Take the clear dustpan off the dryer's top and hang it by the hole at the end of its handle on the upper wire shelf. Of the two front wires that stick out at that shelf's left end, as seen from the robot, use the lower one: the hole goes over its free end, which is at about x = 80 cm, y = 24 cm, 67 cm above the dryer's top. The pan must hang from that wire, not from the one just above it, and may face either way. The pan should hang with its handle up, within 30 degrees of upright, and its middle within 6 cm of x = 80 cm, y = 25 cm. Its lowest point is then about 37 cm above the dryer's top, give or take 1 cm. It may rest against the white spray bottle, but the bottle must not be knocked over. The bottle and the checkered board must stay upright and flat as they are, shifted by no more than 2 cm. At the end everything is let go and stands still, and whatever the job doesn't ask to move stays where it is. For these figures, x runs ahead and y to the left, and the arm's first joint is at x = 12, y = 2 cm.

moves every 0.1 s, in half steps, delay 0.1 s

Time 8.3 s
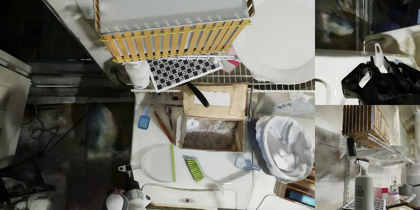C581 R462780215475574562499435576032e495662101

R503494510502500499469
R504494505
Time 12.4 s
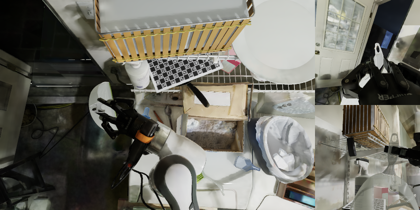C581 R456652276412493548548472583032e530657128

R494468599477486523490
R480488570481488514490
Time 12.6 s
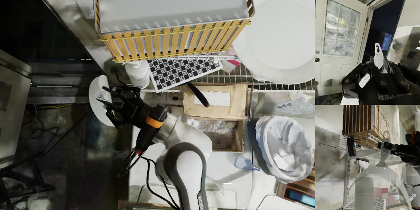C581 R460646283412488547548479585032e526657134

R481496567485490504490
R485502560487490497490
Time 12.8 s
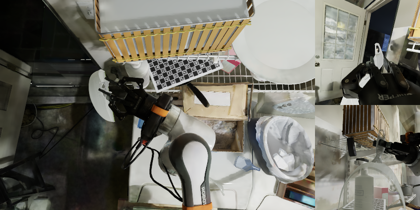C581 R462644288413485546548483586032e522657139

R491502558486490495490
R489508551488492495490
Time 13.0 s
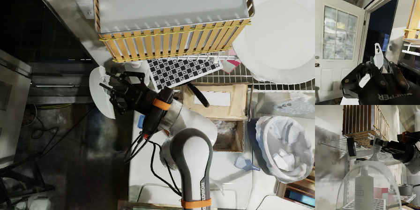C581 R463642292412486546548484586032e519657142

R486514547488492493490
R480520541488492495490
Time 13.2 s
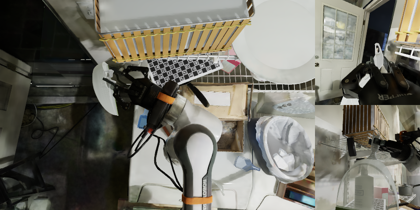C581 R466640295412487546548483586032e517658145

R479522537488492495490
R478526533490492494490
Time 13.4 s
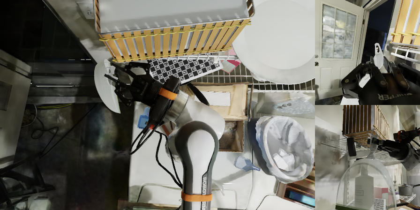C581 R467639297412488546547483586032e515658148

R477526531490492494490
R473528524489492497490
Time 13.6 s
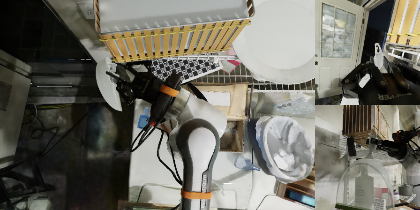C581 R468639299412489546547482586032e514659149

R475528521489492497490
R475528521489492497490
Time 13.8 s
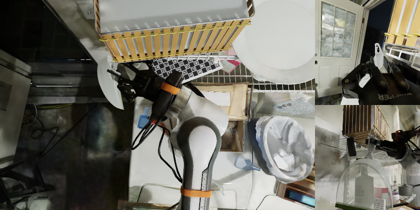C581 R469639300412489546547481586032e513659151

R479528522489492497490
R476530519489492499490
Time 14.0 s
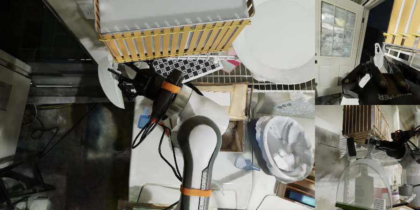C581 R469638300412490546547481586032e513659152

R471532516489492499490
R468532513489492499490
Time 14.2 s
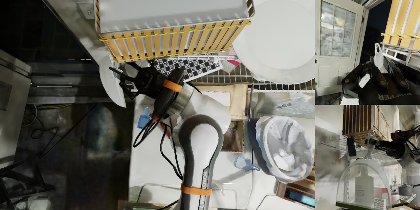C581 R470638301412490546547480586032e512660153

R466532511489492499490
R467530509489492499490
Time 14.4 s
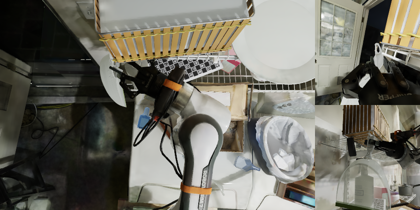C581 R470638302412490546547480586032e512660153

R467530509487492499490
R474528509490494501490
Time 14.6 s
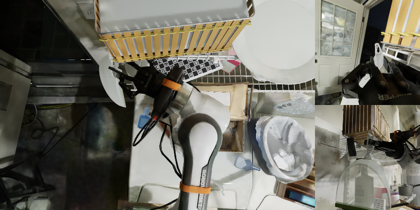C581 R469639302411491545546481587032e511660154

R481520507494496500490
R491508505
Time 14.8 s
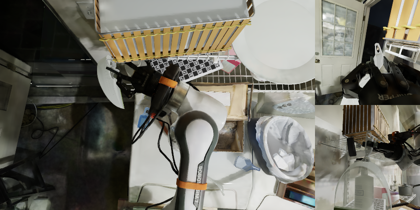C581 R467642303411492544545484588032e510661155

hold
R505494496
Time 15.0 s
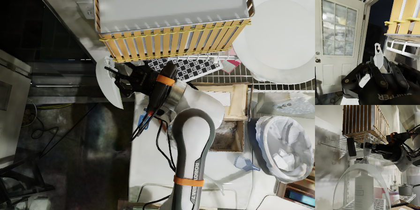C581 R465643303410493544544484588032e509661156

R505494495
R503496495
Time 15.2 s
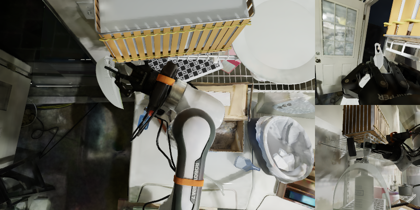C581 R466643303410493544544484588032e509661156

R501498496
R498500494
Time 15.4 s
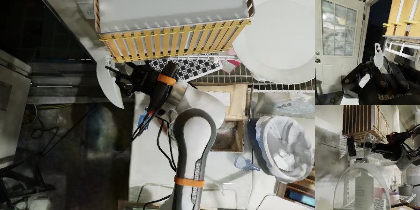C581 R466642303410493544544484588032e510661156

R498500494
R498500494
R499500496
R499500496
R499500496
R499500496
R499500496
R499502496
R499502496
R497502497
R499502498
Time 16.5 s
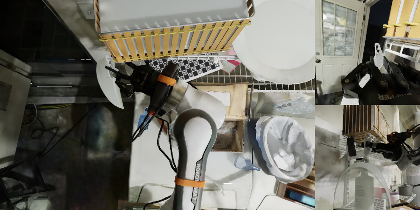C581 R466642303410493544544484588032e510661156

hold
hold
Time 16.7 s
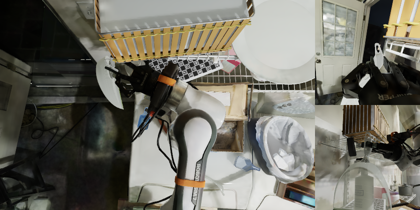C581 R466642303410493543544485588032e510661156

hold
R504502505496500501490
R506502509494498502490
R510504514490498503490
R513504517488496503490
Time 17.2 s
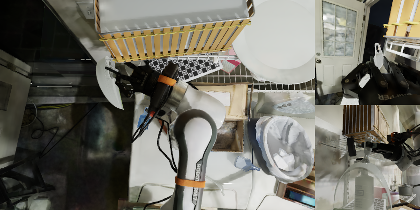C581 R466642303410492543544485589032e510661156

R517504518488498503490
R518504520492500502490
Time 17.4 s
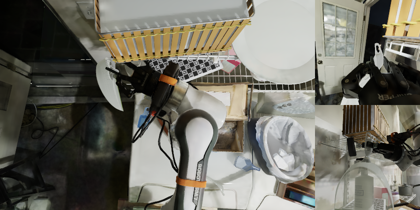C581 R467642302410492543543488589032e510661156

R516502521
R514500519
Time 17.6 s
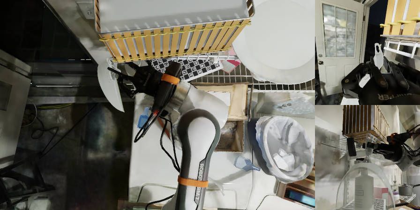C581 R468642302410492543543489589032e510661156

R514500519
R515502519
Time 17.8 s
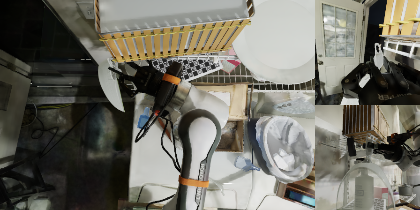C581 R469642302410492543544489589032e510661156

R515502519
R517502518
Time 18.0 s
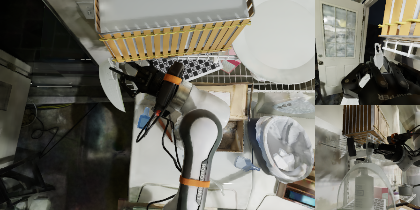C581 R469642302410492543544489589032e511661156

R518504520
R520504519
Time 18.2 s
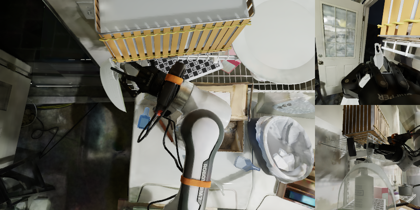C581 R470642302410492543544489589032e511661156

R520506519
R520506519
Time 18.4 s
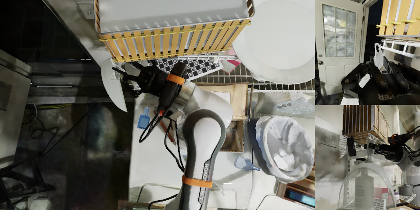C581 R471643302410492543543489589032e511661156

R518506520
R518504520
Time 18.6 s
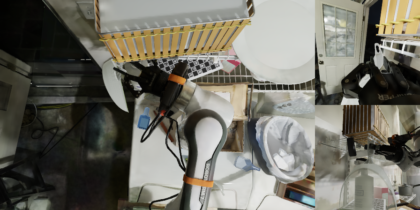C581 R472643302410492542543489590032e511661156

R520502519
R520502519
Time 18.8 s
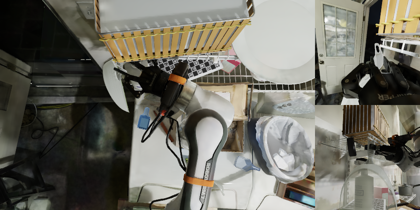C581 R472643302410492542543489590032e511661156

R520502519
R518500522
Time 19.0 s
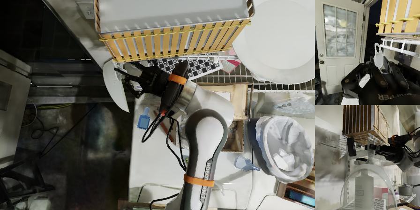C581 R472643302410492542543489590032e511661157

R518500522
R518500522
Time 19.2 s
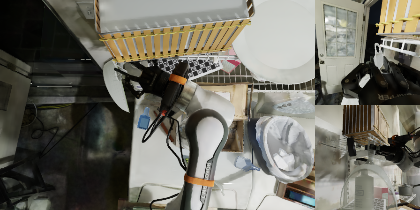C581 R472643302409492542542489590032e511661157

R518500522
R516500522
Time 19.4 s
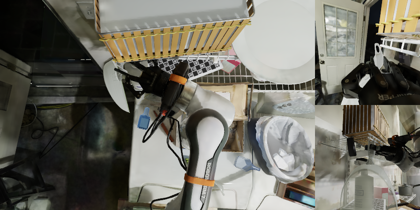C581 R472643302409492541542489590032e511661157

R516500522
R514500521
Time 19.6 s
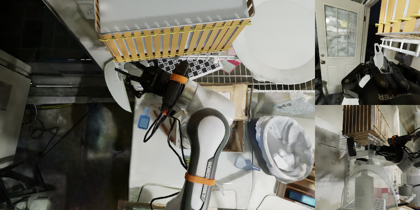C581 R473643302409492541541490590031e511662157

R514500521
R514500521
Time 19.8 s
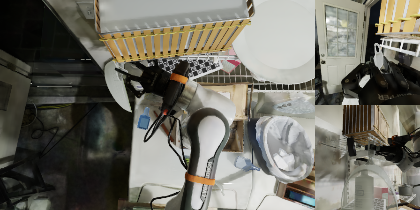C581 R473643302409492541541490590031e511662158

R504500514
R496498507
R491498505
R485498504
R478496504
R478496504
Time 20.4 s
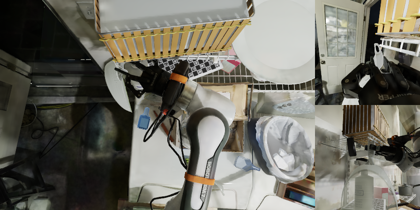C581 R472644303409492541542490590031e511662158

R474494503
R469492502
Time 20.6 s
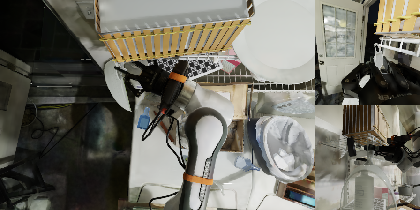C581 R472644303410493542543490590031e510662157

R471492502
R473494507
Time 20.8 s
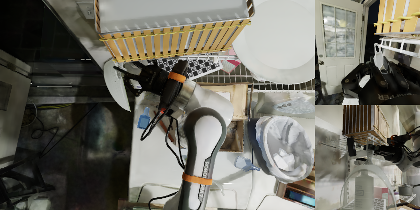C581 R471643303410493543543491590031e510662157

R475496513
R476498513
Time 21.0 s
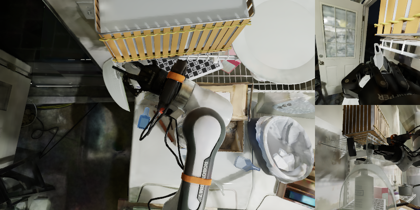C581 R471643303410492542543491590031e510662158

R478498512
R482498509
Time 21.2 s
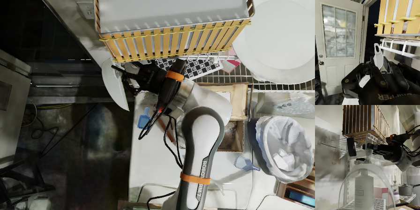C581 R470643304410493542543491590031e510662158

R485498506
R487496506
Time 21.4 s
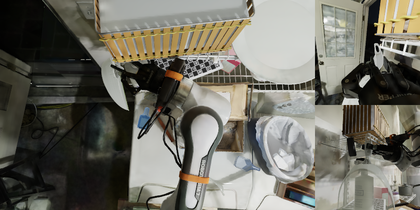C581 R470643304410493542543491590031e509662158

R487496506
R486498504
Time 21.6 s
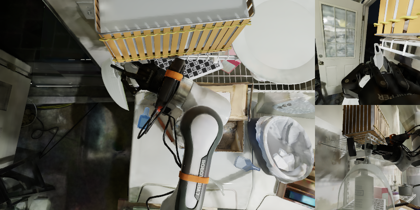C581 R470643305410493543543491590031e509662159

R488500503
R492500500
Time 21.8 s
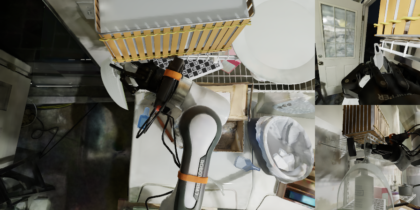C581 R469642305410493543543491590031e509662159

hold
hold
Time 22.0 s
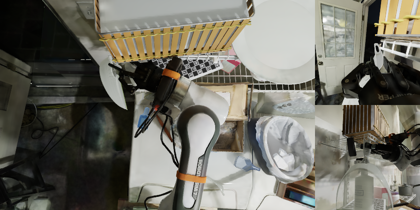C581 R468642305410493543544491590031e509662159

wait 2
R504500499
R508500498
R512500499
R514500498
R516500500
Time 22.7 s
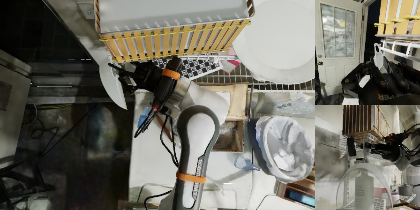C581 R468642305410493543544491589031e509662159

R516500498
R516500498
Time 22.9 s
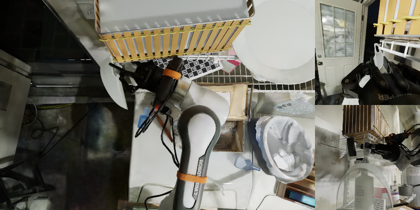C581 R469642305410493544544491589031e509662159

R514500496
R511500495
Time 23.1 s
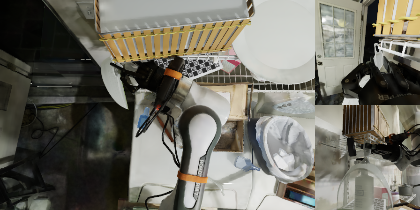C581 R470642306410493544544491589031e509662159

R507500496
R507500494
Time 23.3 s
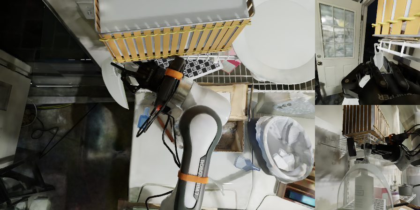C581 R470642306411493544545491589031e509662159

R507500494
R507500494
R505500495
R503500495
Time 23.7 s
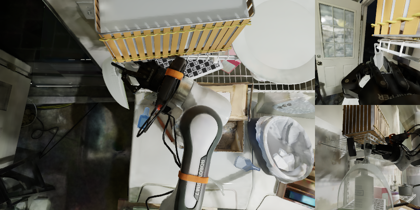C581 R471642306411493544545491589031e509662159

R501500496
hold
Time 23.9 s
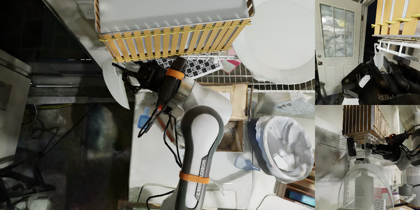C581 R471642305410493544544491589031e509662159

hold
hold
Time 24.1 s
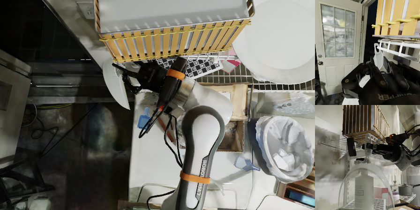C581 R471642305410493543544491590031e509662159

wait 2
R501502502
R503502503
R507502502
R509502502
R511502501
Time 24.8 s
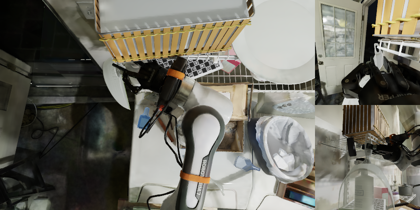C581 R471642305410493543543491590031e509662159

R513502501
R515502500
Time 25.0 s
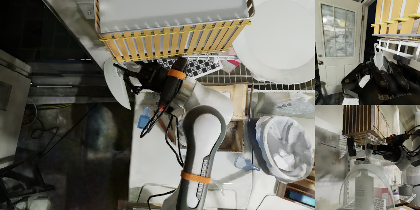C581 R472643305410493543543491590031e509662159

R515502500
R512502499
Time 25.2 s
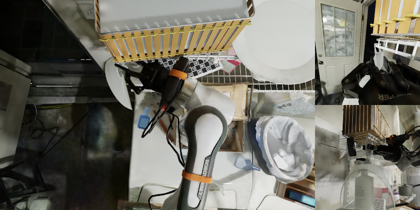C581 R473643305410493543543491590031e510662159

R510502499
R508502498
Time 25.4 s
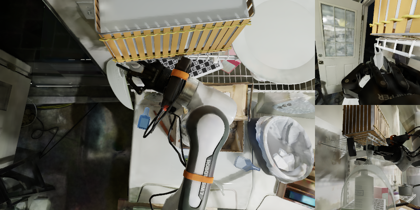C581 R474643305410493543543491590031e510662159

R508502498
R506502498
